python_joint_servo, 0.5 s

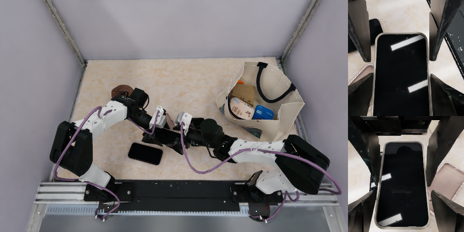R joints 53 79 29 37 -17 -3, 196 37 149, 31 92 -22, 94 -33 -4, 75. L joints -25 90 60 -51 61 79, 205 68 133, -31 -83 -46, -94 34 2, 75. Camera -163 -5 955, 49 4 -87, 1 -100 -4
right.servo_j([0.933, 1.372, 0.500, 0.654, -0.303, -0.045])
right.gripper.move(0.075)
left.servo_j([-0.431, 1.576, 1.043, -0.883, 1.073, 1.376])
left.gripper.move(0.075)

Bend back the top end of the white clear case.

right.servo_j([0.934, 1.378, 0.477, 0.679, -0.301, -0.045])
right.gripper.move(0.074)
left.gripper.move(0.060)
